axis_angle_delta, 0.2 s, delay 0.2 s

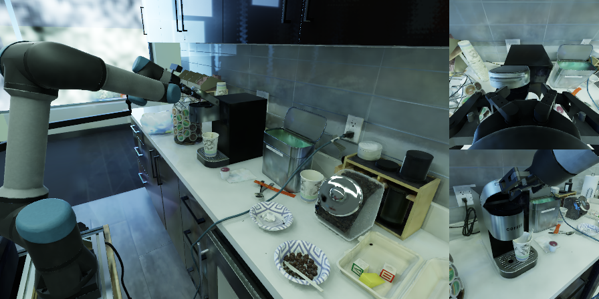R 606 450 359, 85 0 -53, 0 -100 0, 75. Camera 154 -648 599, 45 80 -41, 87 -49 0

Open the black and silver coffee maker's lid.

position: 5.1 -0.1 5.2; rotation: -0.03 1.00 -0.01 7.3; gripper: 7.4
